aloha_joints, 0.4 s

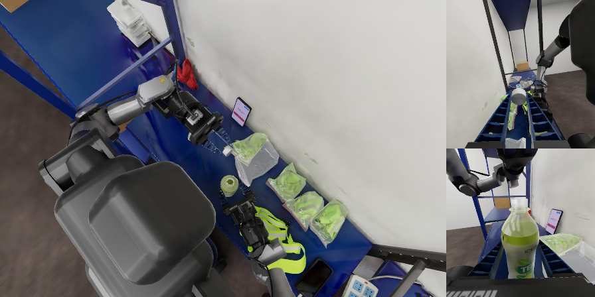R joints -30 -57 81 -90 160 46 104, 253 -9 132, 21 98 -4, 98 -21 0, 65. L joints -8 42 -5 -113 -48 -66 -3, 290 52 358, 5 -100 8, -99 -6 -15, 29. Camera 144 -105 1104, 18 21 -96, 76 -65 0
[-0.140, 0.728, -0.079, -1.978, -0.840, -1.154, -0.058, 0.29, -0.530, -0.987, 1.414, -1.570, 2.792, 0.799, 1.811, 0.64]

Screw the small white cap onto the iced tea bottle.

[-0.140, 0.728, -0.079, -1.978, -0.840, -1.154, -0.058, 0.00, -0.530, -0.983, 1.416, -1.566, 2.793, 0.801, 1.812, 0.62]
